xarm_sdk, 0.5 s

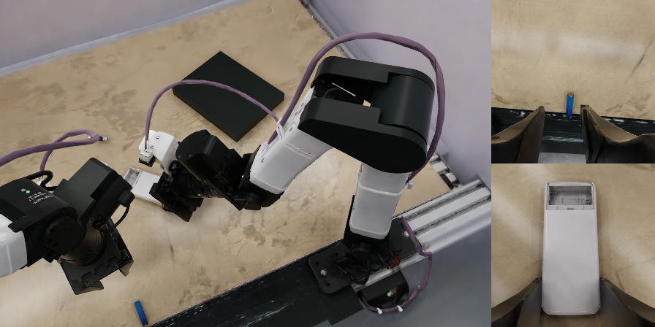R 263 -31 21, 58 60 -55, 72 -69 1, 54. L 130 107 83, 20 3 -98, 15 -99 0, 40. Camera -133 -23 731, 48 -20 -86, -41 -91 -1
right.set_servo_cartesian([263.0, -31.2, 20.9, 178.5, -56.7, 47.7])
right.set_gripper_position(486)
left.set_servo_cartesian([129.7, 107.3, 83.1, -179.8, -11.8, 8.6])
left.set_gripper_position(363)

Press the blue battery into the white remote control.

right.set_gripper_position(113)
left.set_servo_cartesian([68.1, 86.9, 61.0, -179.4, -19.7, 0.6])
left.set_gripper_position(333)
